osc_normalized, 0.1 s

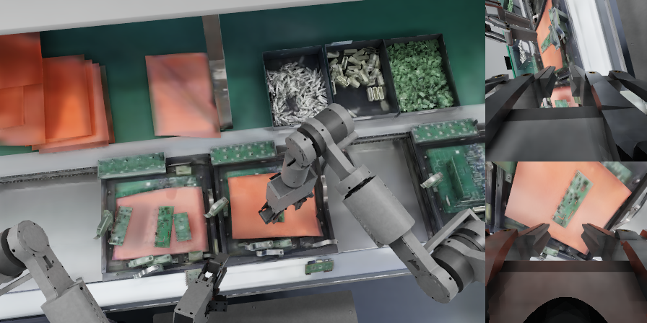R 349 -83 184, 2 -1 -100, 42 -91 1, 50. L 240 74 190, 67 -39 -63, -61 20 -77, 21. Camera 18 53 1238, 40 -5 -91, -12 -99 0

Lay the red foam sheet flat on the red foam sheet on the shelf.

[0.027, 0.010, -0.042, -0.003, 0.018, -0.185, -0.41, 0.038, -0.031, -0.066, 0.008, -0.011, -0.020, 0.35]
